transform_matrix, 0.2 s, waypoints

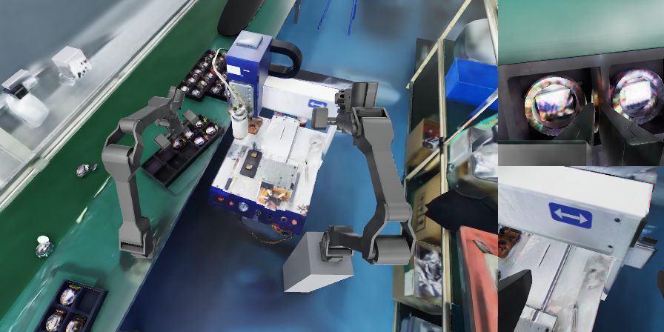R 354 -309 283, 76 0 -65, -1 -100 0, 86. L 447 251 44, 23 4 -97, 73 -67 15, 1. Camera -184 -42 875, 51 1 -86, 2 -100 0
right matrix: 0.647 -0.007 0.763 0.354 -0.006 -1.000 -0.004 -0.309 0.763 -0.002 -0.647 0.283; gripper: 0.086
left matrix: 0.643 0.730 0.232 0.447 0.744 -0.667 0.036 0.251 0.181 0.150 -0.972 0.044; gripper: 0.001

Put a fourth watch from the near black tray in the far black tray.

right matrix: 0.647 -0.006 0.762 0.354 -0.006 -1.000 -0.003 -0.309 0.762 -0.003 -0.647 0.283
left matrix: 0.642 0.731 0.231 0.447 0.745 -0.666 0.037 0.251 0.181 0.148 -0.972 0.047; gripper: 0.000
